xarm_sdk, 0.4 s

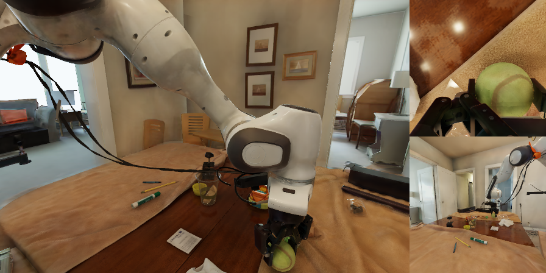R 568 -281 52, -2 0 -100, 94 -35 -2, 65. Camera 192 -445 445, 64 72 -27, 75 -66 -1
arm.set_servo_cartesian([568.0, -280.6, 51.6, -178.9, 0.3, 69.5])
arm.set_gripper_position(623)

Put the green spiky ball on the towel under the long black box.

arm.set_servo_cartesian([581.4, -282.3, 39.1, -180.1, 0.1, 70.1])
arm.set_gripper_position(240)
